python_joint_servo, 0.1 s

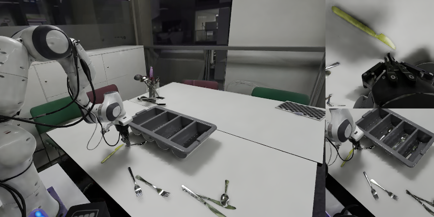R joints 19 27 -6 -135 -14 166 73, 502 115 16, 9 -9 -99, 69 72 0, 8. Camera 35 -645 639, 66 63 -42, 67 -74 -6
arm.servo_j([0.340, 0.471, -0.097, -2.362, -0.245, 2.904, 1.265])
arm.gripper.move(0.008)

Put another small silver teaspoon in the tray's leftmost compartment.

arm.servo_j([0.363, 0.297, -0.104, -2.490, -0.253, 2.856, 1.280])
arm.gripper.move(0.000)
